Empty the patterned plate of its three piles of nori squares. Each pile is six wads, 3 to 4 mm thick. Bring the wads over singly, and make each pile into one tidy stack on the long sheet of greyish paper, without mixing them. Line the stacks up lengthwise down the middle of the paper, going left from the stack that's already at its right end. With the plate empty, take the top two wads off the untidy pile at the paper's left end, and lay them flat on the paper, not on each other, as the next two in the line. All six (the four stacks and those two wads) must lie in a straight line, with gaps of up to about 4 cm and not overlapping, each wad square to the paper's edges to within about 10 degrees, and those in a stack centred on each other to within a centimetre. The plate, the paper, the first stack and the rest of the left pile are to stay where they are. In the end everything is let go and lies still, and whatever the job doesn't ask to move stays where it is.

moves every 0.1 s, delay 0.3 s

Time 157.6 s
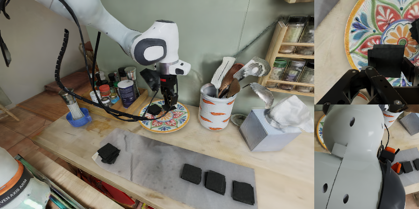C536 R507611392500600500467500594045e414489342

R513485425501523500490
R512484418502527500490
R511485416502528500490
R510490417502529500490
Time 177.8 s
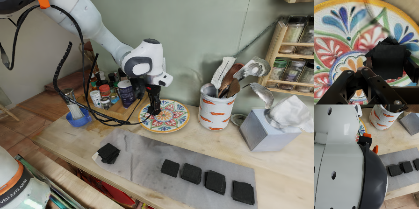C536 R488628412493599507470491595046e414494350

R499496499500500500489
R499490499500500500489
R499484499
R500474497499504499490
R499465495498508499490
R501454480496515499490
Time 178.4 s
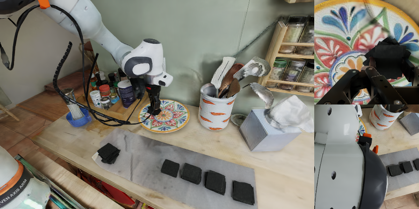C536 R488628412493599508470491595045e414494349

R502447465494519499490
R504451443493523499490
R504458426493525499490
R501471423493525499490
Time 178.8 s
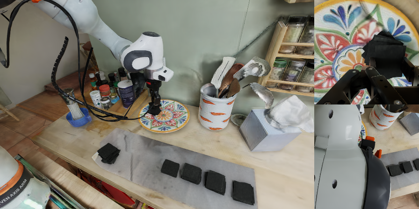C536 R491618411496600508480491598045e411490345

R498481427493524499490
R493489443494520500490
R492492458496516500490
R491494474497510500490
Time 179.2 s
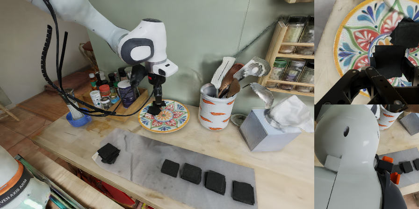C536 R496608391499600504503496600045e407484337

R492495484497506500490
R493496490497504499490
R493496491498503499490
R494496492498503500490
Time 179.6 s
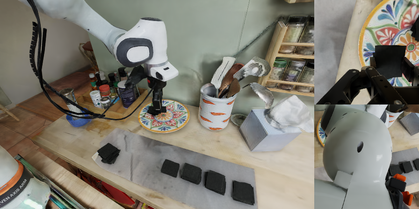C536 R495607383499600502514498599045e405482333

R494496493
R495496494
R495497496
R496498498
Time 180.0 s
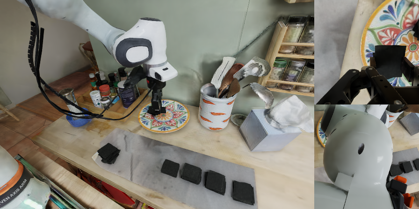C536 R495607382500600501516499599045e404482332

R497499499
hold
hold
hold
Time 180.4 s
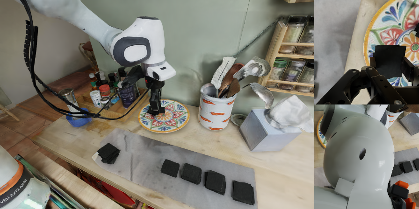C536 R494606381500600501518499598045e403481331

hold
hold
hold
R503498494
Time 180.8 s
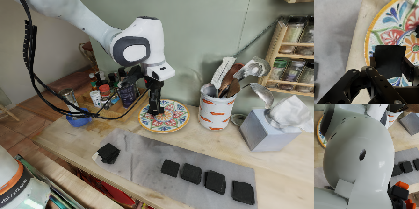C536 R493606381499600500518500598044e403481330

R505496487500501500490
R508493471500503500490
R509489458500504500490
R511488440500506500490
R511487427501507500490
R511493419502508500490
R510500416502508500490
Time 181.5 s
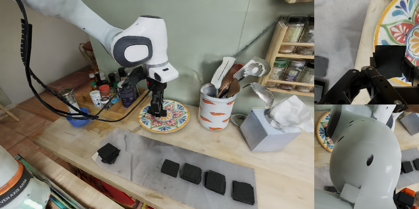C536 R497604367500600498524502597044e402480326

R509517422502507500490
R510532428502506499490
R509551448502505498490
R509565465502504498490
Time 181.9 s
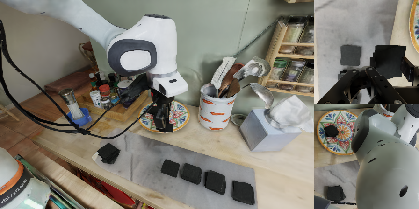C536 R500604344498600499534502594044e402478320

R509565482500503498490
R509560491
R510547497
R510536499
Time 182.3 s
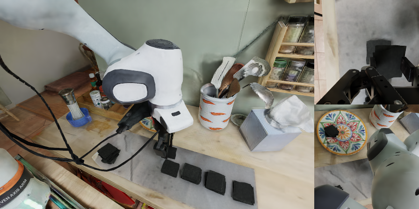C536 R500617330498600501540500592044e407480322

R510525499
R511517499
R512510500502499498490
R512506500502499498490
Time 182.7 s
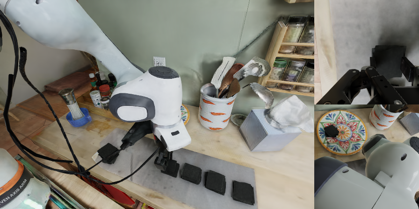C536 R500629329498600498541502591044e414485328

R511505500502499498490
R510505500502499498490
R510505500
R510505500
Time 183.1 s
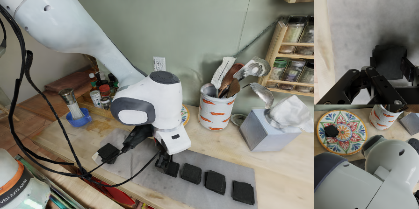C536 R500631329498600499541502591044e416486329

R509505499501499498532
R506504499500499499532
R503502500500500499530
R501501501500500500521
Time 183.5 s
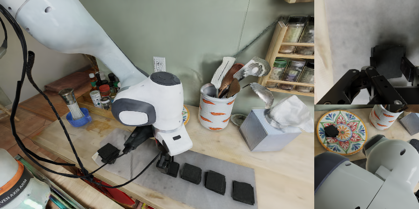C536 R502632329499600500540500592050e417486330

R500499501500500500513
R499499500500500500505
R499499500
hold
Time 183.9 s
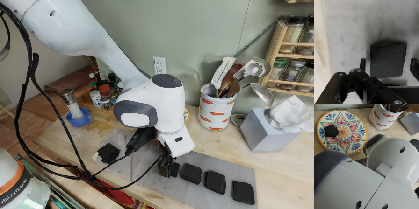C536 R503632329500600500540500592076e418487330

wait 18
R499492500
R499485501
R496474514500498500500
R492465526501497501500
R486466551502494502500
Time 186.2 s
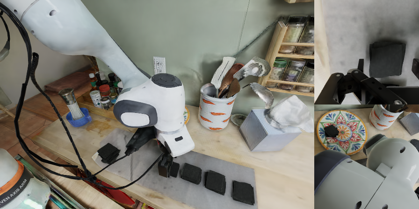C536 R503631329500600500540500592076e416486329

R482470568502491502500
R480479580502487502500
R481487585502485502500
R483494586501483503500
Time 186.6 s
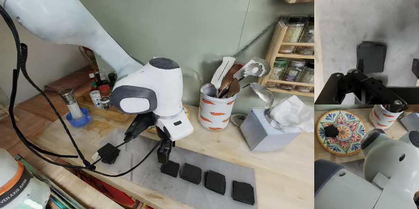C536 R501622341500600502533498594076e411483328

R486497586501483503500
R488501587501483503500
R490506588501483503500
R491512589501484503500
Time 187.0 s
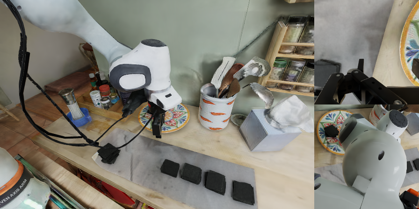C536 R494617368498600505516495599076e407482331

R492517590501485503500
R494524580501488503500
R496529571501490503500
R501532549500494503500
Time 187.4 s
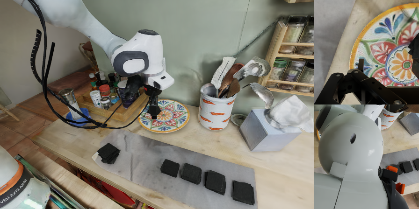C536 R489616394496600507499493600076e407485338

R504532531500496503500
R506527517500498503500
R506521510
R506516509
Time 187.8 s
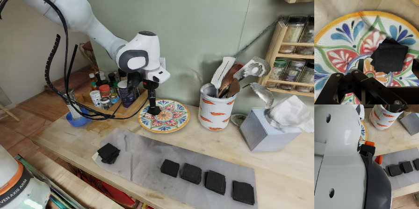C536 R486622410495600507492492599076e410490347

R505513508
R505512508
R505512508
R505511508
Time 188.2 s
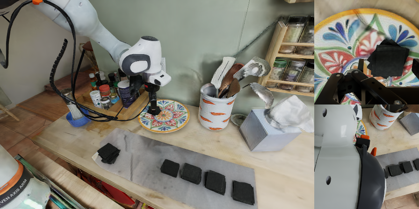C536 R487626411494600506491493599076e412493350

R505511508
R504511508
R504511508
R504510506
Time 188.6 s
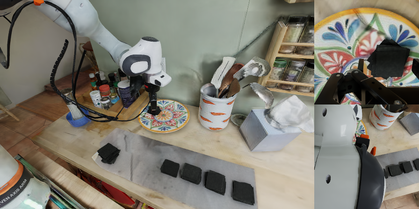C536 R487626411494600506491493599076e412493350

R504508505
R502504503
R501501502
hold
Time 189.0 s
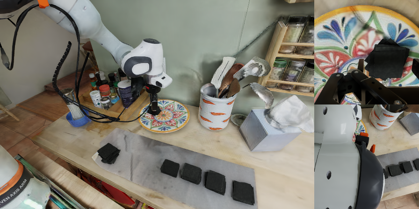C536 R488629412492599507491492599076e413495351

R499498500
R499498499
R499498498
R499498498
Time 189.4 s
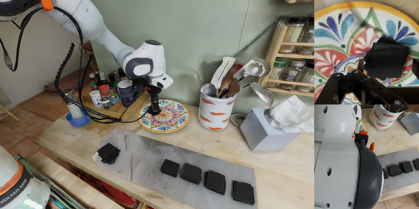C536 R488629413492599507491492599076e414496352

R498498498
R498498499
R498498499
R498498499
R498499499
R498499498
R498500498
R498500498
R498500498
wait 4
